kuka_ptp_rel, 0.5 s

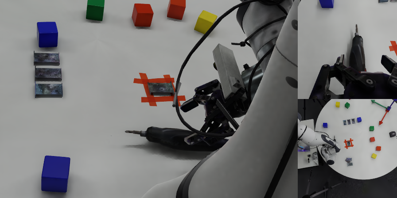R joints -14 17 -18 -140 53 123 23, 391 -104 64, 10 64 -76, 99 -15 0, 84. Camera -121 205 701, 65 -27 -71, -19 -96 20

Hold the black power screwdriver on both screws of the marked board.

PTP_REL {A1 -0.18, A2 -0.04, A3 0.06, A4 -0.01, A5 -0.17, A6 -0.08, A7 -0.05}
